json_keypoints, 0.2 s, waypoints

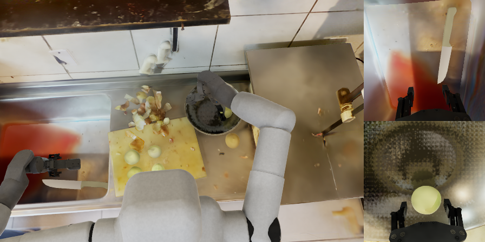R 494 -254 315, -1 -36 -93, 98 -17 6, 71. L 299 477 283, 20 0 -98, -98 0 -20, 55. Camera 12 -29 1476, 36 -2 -93, -6 -100 0
{"right": {"points": [495.1, -210.3, 427.0, 449.9, -246.3, 312.4, 539.0, -261.4, 317.8]}, "left": {"points": [273.9, 477.3, 400.7, 261.9, 477.4, 275.6, 335.1, 477.5, 290.9]}}

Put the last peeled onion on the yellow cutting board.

{"right": {"points": [496.2, -213.4, 420.5, 450.6, -248.6, 305.7, 541.1, -264.1, 311.3]}, "left": {"points": [273.9, 477.7, 400.7, 261.7, 477.7, 275.5, 335.4, 477.9, 290.9]}}
